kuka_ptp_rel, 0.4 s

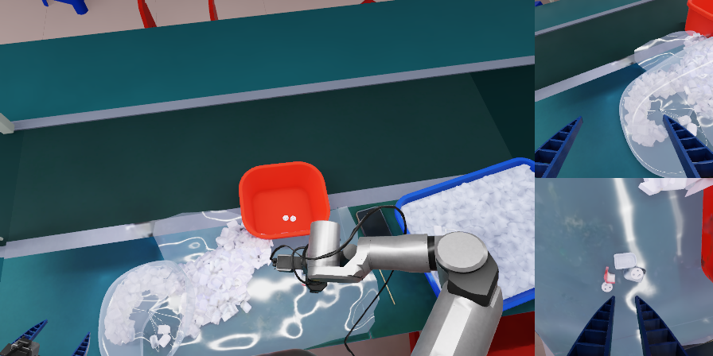R joints -76 -63 90 -114 108 -66 89, 315 -197 62, 4 -1 -100, 96 -26 4, 25. L joints 31 25 56 -124 -88 -77 -35, 251 418 207, 76 -31 -57, -40 -92 -4, 102. Camera 142 -36 1115, 42 -7 -90, -16 -99 0

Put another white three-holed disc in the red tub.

R: PTP_REL {A1 1.63, A2 0.37, A3 0.56, A4 -0.19, A5 1.10, A6 0.66, A7 1.00}
R: GRIP(24.9)
L: GRIP(102.2)
